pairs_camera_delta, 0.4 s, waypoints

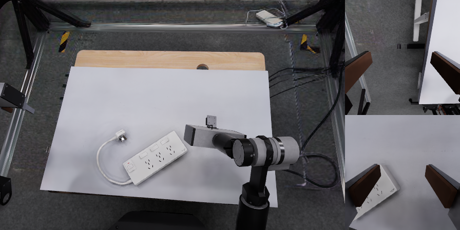R 89 50 772, -17 -8 98, 97 13 18, 56. L -523 -17 844, 9 34 94, 99 4 -11, 74. Camera 857, -7 -35 -93

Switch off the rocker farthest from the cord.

R: position x=-102 y=+12 z=+22 rotation rx=-12.7 ry=-3.3 rz=-4.6 grip=+1
